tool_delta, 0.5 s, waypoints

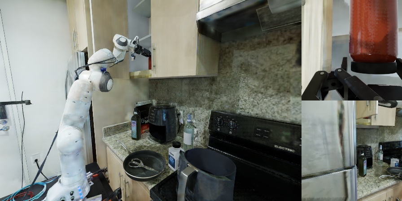R 22 -218 1123, 90 41 15, -16 -1 99, 77. Camera 549, 0 15 99, 100 1 0

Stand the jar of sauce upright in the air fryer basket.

R504502503500501500451
